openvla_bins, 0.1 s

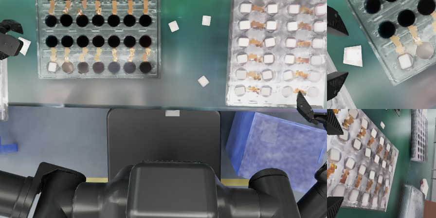R 458 -82 925, -31 -80 51, 93 -37 -3, 108. L -492 -221 992, 0 -10 99, -50 86 9, 71. Camera 1070, 0 10 -100

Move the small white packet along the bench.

128 128 128 128 128 128 255 128 129 129 127 128 128 165
